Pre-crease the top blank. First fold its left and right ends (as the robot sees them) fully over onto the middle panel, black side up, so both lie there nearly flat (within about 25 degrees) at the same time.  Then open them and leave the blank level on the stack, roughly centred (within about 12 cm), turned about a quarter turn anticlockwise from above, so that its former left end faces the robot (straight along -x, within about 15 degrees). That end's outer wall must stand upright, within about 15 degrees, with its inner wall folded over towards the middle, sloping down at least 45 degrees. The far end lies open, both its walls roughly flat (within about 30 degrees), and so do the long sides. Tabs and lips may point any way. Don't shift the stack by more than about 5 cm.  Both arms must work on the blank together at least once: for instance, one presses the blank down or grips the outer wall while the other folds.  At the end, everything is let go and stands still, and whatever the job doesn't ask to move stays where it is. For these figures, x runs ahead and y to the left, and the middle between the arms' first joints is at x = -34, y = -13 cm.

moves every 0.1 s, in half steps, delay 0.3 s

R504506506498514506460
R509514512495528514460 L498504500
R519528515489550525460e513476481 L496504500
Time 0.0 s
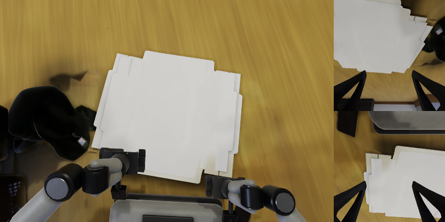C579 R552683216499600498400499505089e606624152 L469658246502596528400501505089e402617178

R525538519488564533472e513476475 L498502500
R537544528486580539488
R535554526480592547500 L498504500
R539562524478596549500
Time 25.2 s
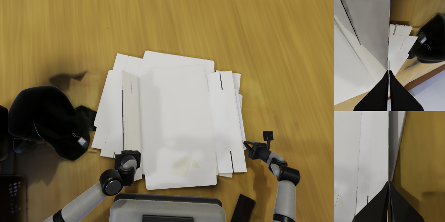C579 R600731257457575551588547506002e583649167 L450709245468587538405468494002e406629173

L448558493503498450499
L462550494502498462499
L472538495503500472499
L488518501501500484499
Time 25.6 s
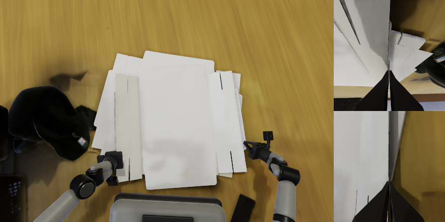C579 R600731257457575550588547506002e583649167 L440719245503591541400506493002e399622166

L496504504502500494499
L500498504
L498498504
L500498504
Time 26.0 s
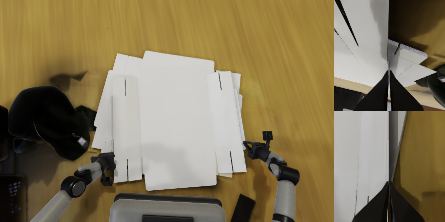C579 R599732257456575550588547507002e583650167 L436724243514590540402518493002e399624164

L500498506
L500498504
L498498504
hold
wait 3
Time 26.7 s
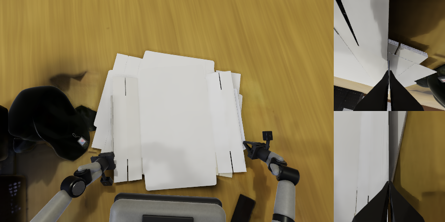C579 R599732257456575550588547507002e583650167 L436724244514590541402519493002e399624164

L500498504501500514499
L502494506499500526499
L506490504500500536499
L508488504500500538499
L512488499498500540499
L516484499496500540499
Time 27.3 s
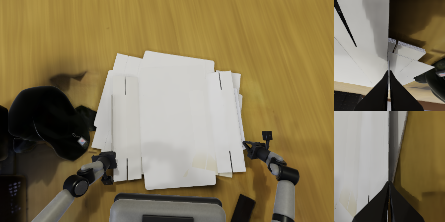C579 R599732257456574550588547507002e583650167 L436723245497591541400501492002e400625166

L520482499496500540499
L524480501496502540499
L528480499496502540499
L530480500498502540499
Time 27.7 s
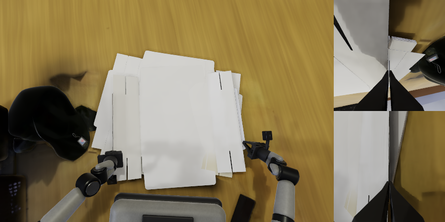C579 R599732257456574550588547507002e583650167 L437720245474588539403476492002e403628168

L530486500498502534499
L530488498497502528499
L522492499499500514499
L516498497
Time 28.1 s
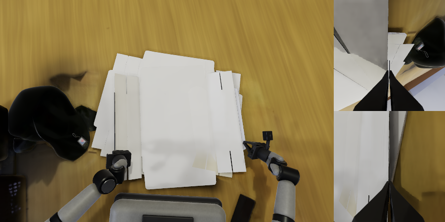C579 R600732257457575550588547507002e583650167 L441717246451579538414450493002e408634173

R496502500 L508502496
R496502500 L508502494
L508502494
L508502494
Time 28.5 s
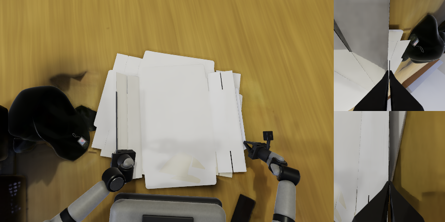C579 R600731257457575551588547506002e583649167 L443716246446576537417445493002e411636175

L506502496
L506502496
L504502496
L504502496
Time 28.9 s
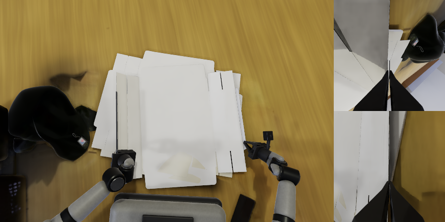C579 R600731257457575551588547506002e583649167 L443716246446575537417444493002e412636175

L502502498
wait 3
L518490499498502506498
L534478500499502512498
L560466507499500514498
L575462510499500516498
L585468512499500514498e564396623
L577462526503500514499e587382626
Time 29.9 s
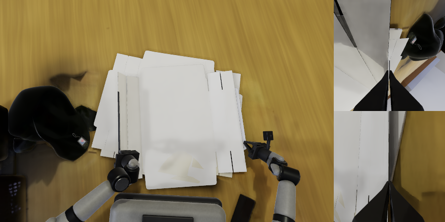C579 R600731257457575551588547507002e583649167 L449712246441572537421439493002e416634181

L578468542507502514498
L592484537507502510499
L591516521
L581532516
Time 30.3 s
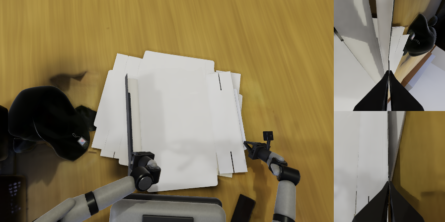C579 R600732257457575550588546506002e583649167 L465709246434566535428431495002e431624197

L561558509e583532508
L544572508e582534502
L518576507
L498578504
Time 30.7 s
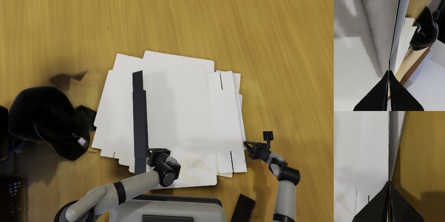C579 R600732257457575550588546506002e583649167 L481717248432564536430429495002e448625204

L476562501500500502499
L470542502
L484522499
L492510502e508496502
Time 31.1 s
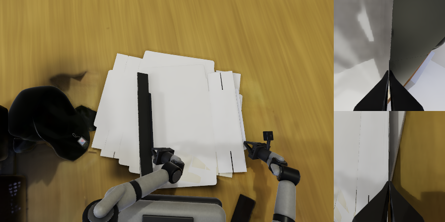C579 R600732257457575550588546506002e583649167 L481731248432563537431428495002e458631203

L498506502e508494502
L498504502
L498502504
L498504502
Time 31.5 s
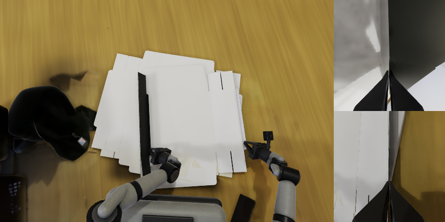C579 R600732257457575550588546506002e583649167 L480733248431563537431428495002e460633202

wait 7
R500500500500500500526 L498502502500498498540
R500500500500500500526 L498502502500498498540
R500500500500500500519 L496500502500498502540
L498500500500498502521
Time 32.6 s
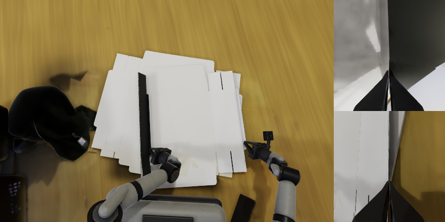C579 R600732257457575550588546506008e583649167 L480733248432564537430428495011e460632202

L498498500500500500508
hold
hold
hold
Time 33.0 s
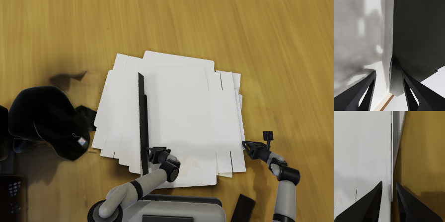C579 R600732257457575550588546506026e583649167 L479734249431563537431428495051e460632202

hold
R507486490 L514486493
R515472479 L527474487500498498500
R524458461 L516452493495494476500
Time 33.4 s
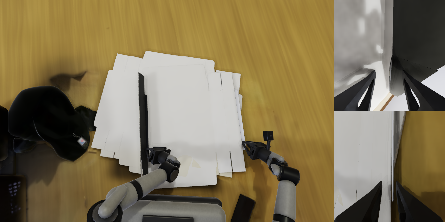C579 R600732257457575550588546506026e584650166 L479733249432563537431428495051e459632202

R527452445 L494436506490490456500
R516444427 L453426526489486442500e374398510
R508440415 L431428530487484435500e365396489
R503440410 L427448518485488435500
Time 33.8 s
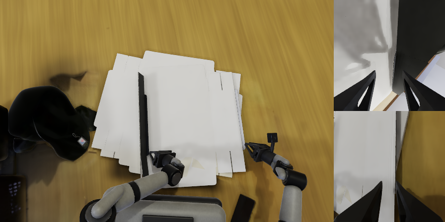C579 R602722252456574552588547508026e587651157 L486726244444577530418442498052e450625203

R499442410 L422468510487490437500
R498446416 L438500497490494452500
R498450422 L458516492492498468500
R495464442 L490514493495500482500
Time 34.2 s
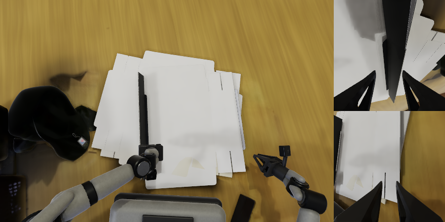C579 R603707237457574552588546507026e590651139 L476715249485597519401486494052e430610201

R496476458 L496508494
R493490478 L496502502
R497498490 L496502502
L496502500
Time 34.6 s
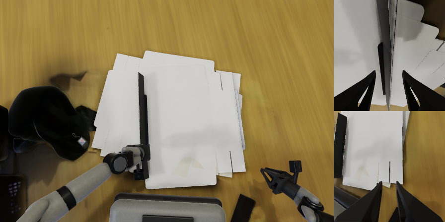C579 R603699226457575551588546507026e589651129 L471717248499599515400500492052e422608197

L496502498
hold
hold
hold
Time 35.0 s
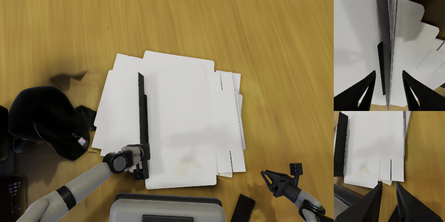C579 R603698225457575551589546507026e589651127 L471717248500599515400501492052e423609197

hold
L494524500
L492546500
L496556496
L506552494
L508526500
L506508502
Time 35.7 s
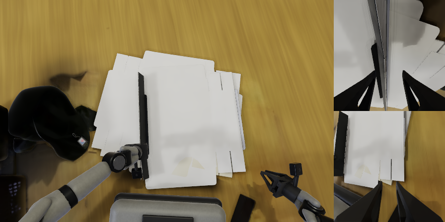C579 R603698225457575551588546507026e589651127 L468724248498599514400500492052e423612197

L506498506
L506496506
L506496506
L506496506
